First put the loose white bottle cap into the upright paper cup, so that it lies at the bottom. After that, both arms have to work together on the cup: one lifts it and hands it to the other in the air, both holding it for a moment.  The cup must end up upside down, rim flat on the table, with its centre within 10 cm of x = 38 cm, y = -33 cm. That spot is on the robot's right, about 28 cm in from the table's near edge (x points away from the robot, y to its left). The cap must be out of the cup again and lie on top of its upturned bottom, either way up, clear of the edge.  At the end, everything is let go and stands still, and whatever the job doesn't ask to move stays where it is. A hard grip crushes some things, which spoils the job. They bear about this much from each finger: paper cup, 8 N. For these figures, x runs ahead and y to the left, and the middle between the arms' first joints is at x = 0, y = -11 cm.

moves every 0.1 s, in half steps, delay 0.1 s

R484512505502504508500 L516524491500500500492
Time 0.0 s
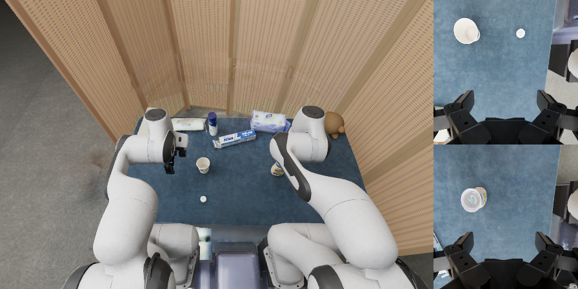C558 R566719362499600499496499400085e564635245 L440720364499600498499498400085e441634246

R469524512505508518500 L533546482500500500492
R453536515506512526500 L549570473500500500493
R445548515506514532500 L562586466502498498492
R441556515506516534500 L566592462502498498492
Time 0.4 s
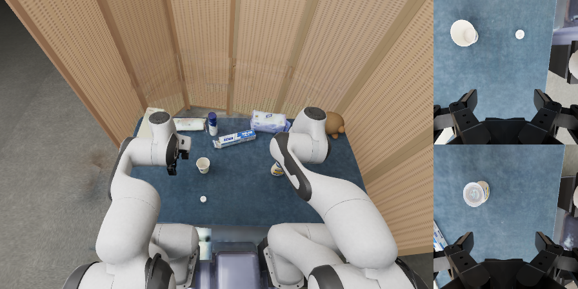C558 R563721364492600502493502400085e565635245 L443725363498600498498498400076e441634246

R439558516504516534500 L566592460502496498493
R439556516504516534500 L562588460502496498492
R439556518504514534500 L562586460502496498492
R439554518504514534500 L560586462502496498493
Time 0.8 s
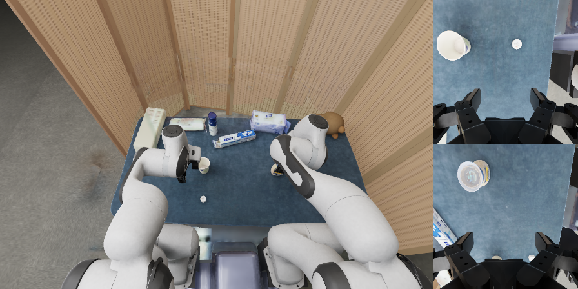C558 R555727366477597508485504401085e567634246 L452737358498600498498498400065e441634246

R439554518506514534500 L556590465502496498495
R439554518506512534500 L554594467502496496495
R441554517506512532500 L550598467500496496495
R443554515506512532500 L546602469
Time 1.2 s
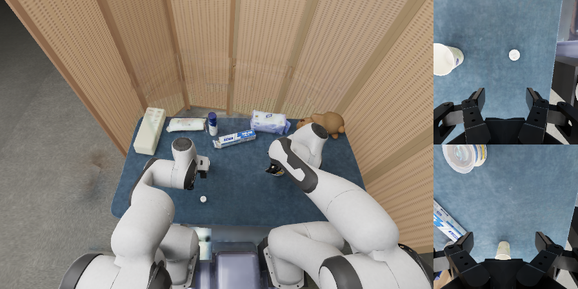C558 R547733369463592514476505403085e571632250 L459748354499600501498501400056e440633248

R445556517506512532500 L544606471
R445556517506512532500 L543608473
R447556515504512530500 L541610476496496500500
R451554515504510526500 L537606476496496500500
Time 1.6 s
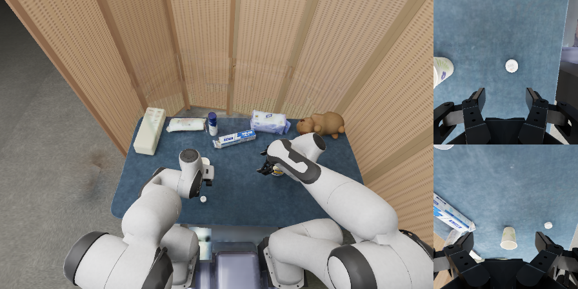C558 R539738372449584521469504405085e576631256 L465761351500600502498502400056e442630257

R457550513503510522500 L531596478496496500500
R465546512503508518500e502484572 L519584483
R478536507501506512500e493488554 L507558490
R480534507501506510500 L502536494
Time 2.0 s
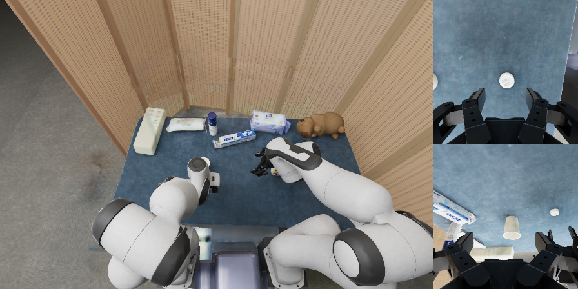C558 R532744374440576526463502407085e580629264 L470774348499600501500501400056e450627270

R481530511501506510500 L500518498
R477528513503506512500 L502508502
R477528515503504510500 L502506504
R481528515502504508500 L504506502
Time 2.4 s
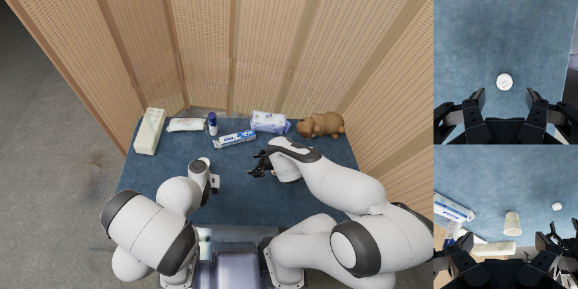C558 R529746374435570529460501408085e579628269 L469776347499600501500501400056e453627275

R483528517500504506500 L502506502
R485526517500504506500 L502506500
R483526515500504506500 L502504500
R487522513 L502504500
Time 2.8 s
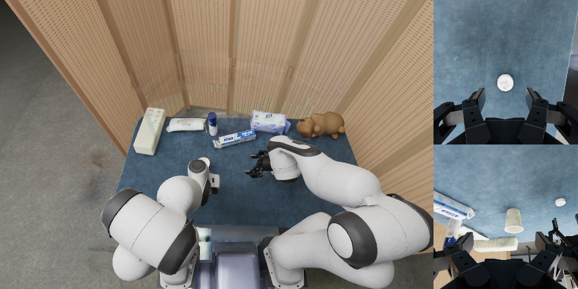C558 R527748375433568531458500409085e578627273 L469777348499600500500500400056e453627275

R489518511
R492514508
R492510508
R492510506
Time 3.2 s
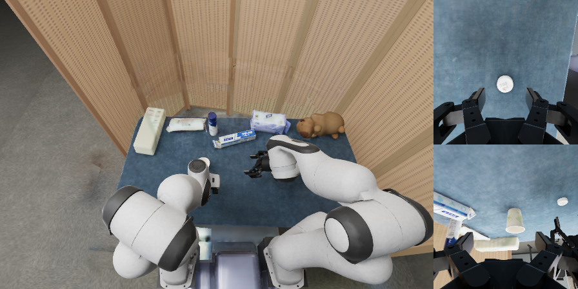C558 R526749376433567531457500410085e577627276 L470777347500600500500500400056e453627277

R492510506
R494510504
R496510504
R498506502
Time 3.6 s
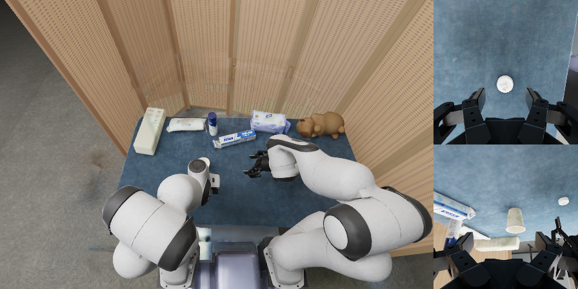C558 R526750377433567531457500410085e577627277 L470777347500600500500500400056e453627277

hold
hold
R500496498
R500496498
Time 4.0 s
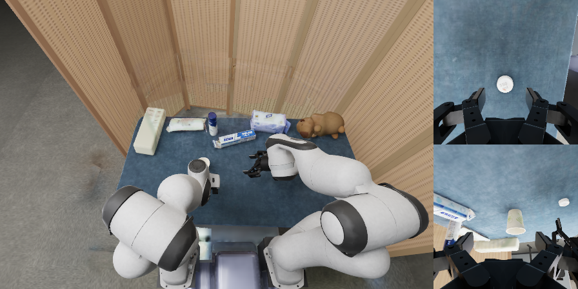C558 R525751377433567531458499409085e576627279 L470777347500600500500500400056e453627277

R500496498
R500496498
R500496498
R500496498
R500496498
R500496498
R500496498
R500496498
R500496498
R500496498
R500496498
R500496498
R500496498
R500496498
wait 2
R502502496 L494528500
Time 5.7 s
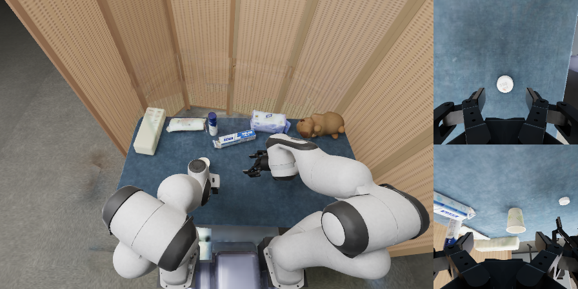C558 R525750377432567531458500409085e576627279 L470777347500600500500500400056e453627278

R502502496 L488558503
R502502496 L488568499
L493582490492498498500
L507574488490496495500
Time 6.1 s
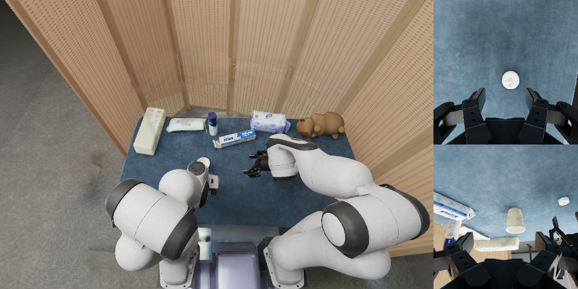C558 R525751377432567531458499409085e576627278 L466782350497600504497504400056e452627286

L515564485492496492500
L519552487491496490500
L521544491494494492500
L520534495494494494500
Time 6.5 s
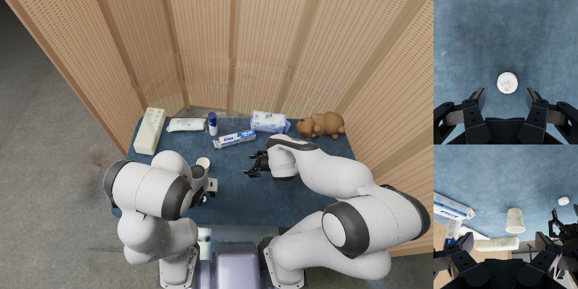C558 R525751377432567531458499409085e577627278 L466788348498600502497502400056e448628299

L520526495494496494500
L520520495496498496500
L516516495
L512514493
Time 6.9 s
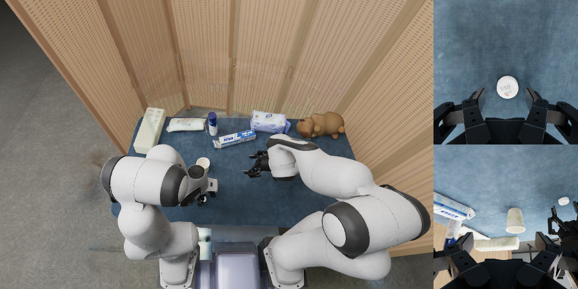C558 R525751377432567531458499409085e577627278 L467790349499600501498501400056e445630305

L512514493496496498500
L512514495
L510512497
L506508500498500498464
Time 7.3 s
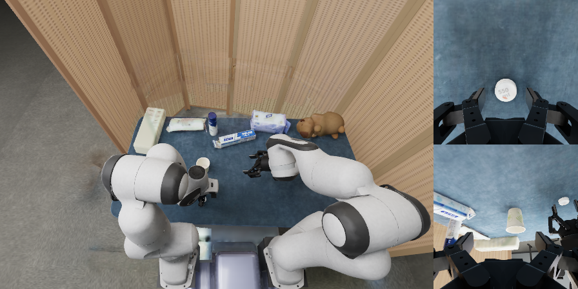C558 R525751377432567531458499409085e577627278 L468791348500600500500500400056e445630307

L502504500498500498464
L500500500500500500467
L498498500500500500481
L496496500500500500491
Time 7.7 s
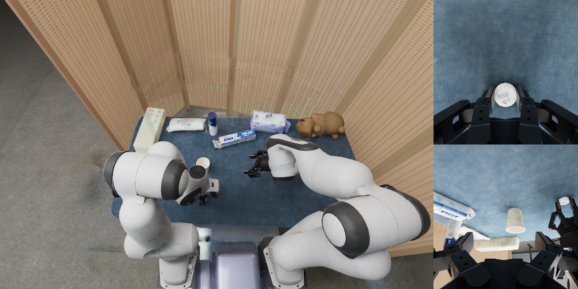C558 R525751377432567531458499409085e577627278 L469792348500600499500499400029e445631309

L496496500500500500491
L496496500500500500491
L494496500
L492498500
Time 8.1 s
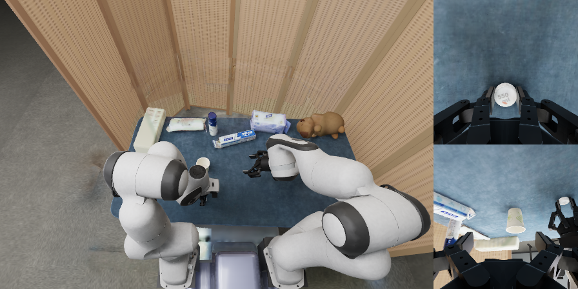C558 R525751377432567531457499409085e577627278 L469792348501600499500499400029e445631309

L492498498
L494498498
L495456510
L495414524
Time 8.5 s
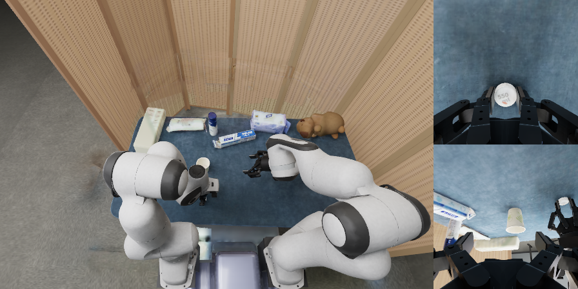C558 R525751377432567531457499410085e577627278 L469792349501600499500499400029e445630307

L496372534e549466273
L498334542e542470229
L506342538506504502490e535476248
L517342553508510500490e524486284
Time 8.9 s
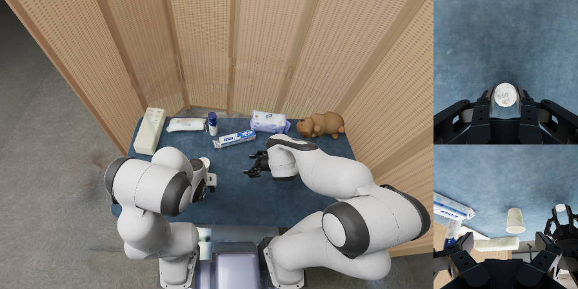C558 R525751377432567531458499409085e577627278 L466783353501600495502495400029e449628295

L516362563510514501490
L509408578506522502490
L505448588502528500490
L499478588498530500490
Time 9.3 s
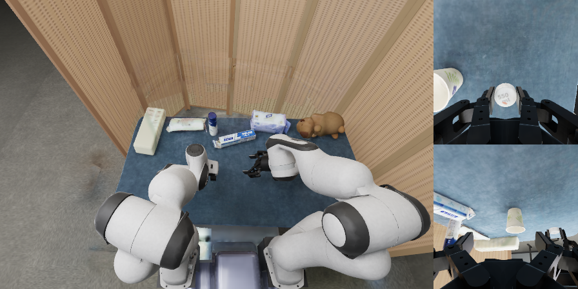C558 R525751377432567531458499409085e577627278 L469766362501600501493501400029e451627276

L495500594496532502490
L498512598494532502490
L502518598492532500490
L505518580492524500490
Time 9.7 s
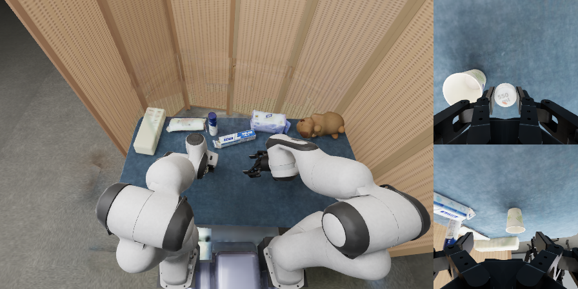C558 R525751377432567531458499409085e577627278 L468763374500600503477502403029e450627284

L504516572494520500490
L502514562494518502490
L499510556496518502490
L497506550496516502490
